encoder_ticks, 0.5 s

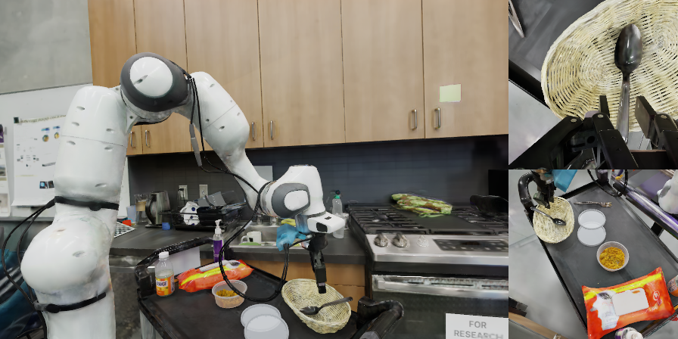R joints -30 11 -1 -131 -5 148 34, 477 -289 110, 6 -10 -99, 87 49 1, 32. Camera -175 -549 467, 81 59 -3, 59 -81 -4
1711,2169,2039,557,1993,3737,2437,32

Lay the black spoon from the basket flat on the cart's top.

1736,2190,2024,577,1941,3763,2512,32
